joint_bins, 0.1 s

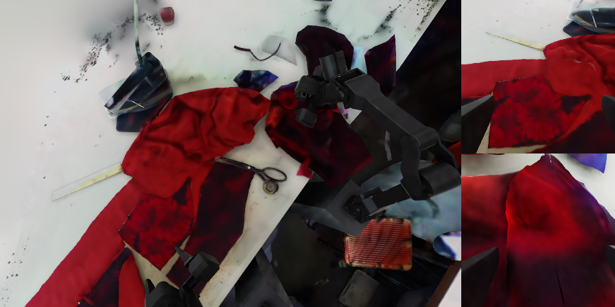R joints -26 105 72 -37 -13 -45, 384 -373 70, 41 5 -91, 34 -93 10, 86. L joints 1 68 74 -44 0 1, 349 231 293, 79 0 -62, -1 -100 -1, 86. Camera 354 12 836, 10 -11 -99, -74 -67 0

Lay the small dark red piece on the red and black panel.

128 128 127 129 128 128 255 128 128 128 128 128 128 254
